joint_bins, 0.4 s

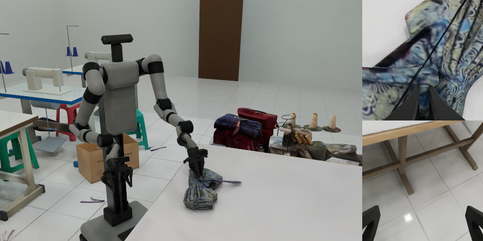R joints 28 23 7 -134 4 51 -2, 486 -280 150, 76 -10 -64, 3 -98 18, 89. L joints -19 -11 -12 -71 -1 52 -2, 676 20 173, 62 -20 -76, -30 -95 1, 9. Torso joints 680. Base. Camera 1609 -897 922, -71 61 -34, 65 76 0

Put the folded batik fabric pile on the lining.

128 128 128 128 128 128 128 252 127 128 128 128 128 127 128 63 128 128 128 128
